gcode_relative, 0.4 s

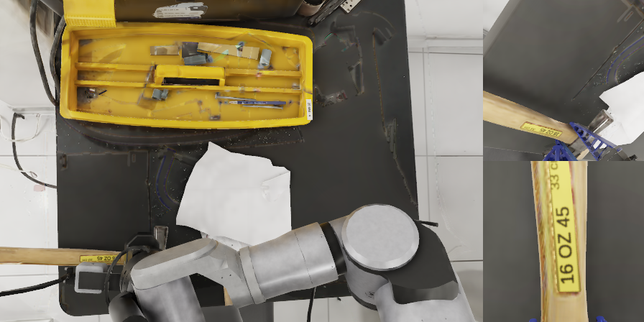R 165 120 62, 1 37 -93, 100 -4 0, 34. L 260 312 205, 5 -48 -88, 65 -65 39, 0. Camera 302 4 847, 6 -11 -99, 0 -99 11

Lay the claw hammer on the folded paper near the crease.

T1 G91 G1 X19.0 Y-61.9 Z15.0 A1.6 B-0.1 C-4.4 S0.0
